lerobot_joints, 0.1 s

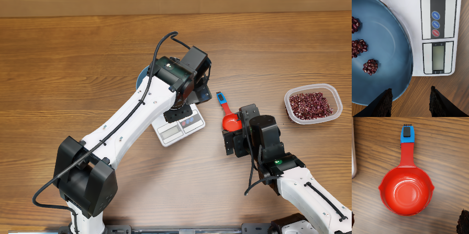R joints 17 72 24 -2 -1 0, 294 -164 71, 63 19 -76, 29 -96 0, 88. L joints -37 113 101 -72 -10 32, 339 34 154, 18 8 -98, -91 -36 -19, 32. Camera 40 11 904, 34 1 -94, -1 -100 -2
{"right_j1.pos": 16.6, "right_j2.pos": 72.2, "right_j3.pos": 23.7, "right_j4.pos": -2.1, "right_j5.pos": -0.7, "right_j6.pos": 0.5, "right_grip.pos": 99, "left_j1.pos": -36.7, "left_j2.pos": 113.3, "left_j3.pos": 100.9, "left_j4.pos": -72.0, "left_j5.pos": -9.6, "left_j6.pos": 31.9, "left_grip.pos": 36}

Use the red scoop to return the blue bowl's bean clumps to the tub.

{"right_j1.pos": 17.0, "right_j2.pos": 73.9, "right_j3.pos": 23.6, "right_j4.pos": -1.8, "right_j5.pos": -0.5, "right_j6.pos": 1.4, "right_grip.pos": 100, "left_j1.pos": -36.7, "left_j2.pos": 113.3, "left_j3.pos": 100.9, "left_j4.pos": -72.0, "left_j5.pos": -9.6, "left_j6.pos": 31.9, "left_grip.pos": 36}
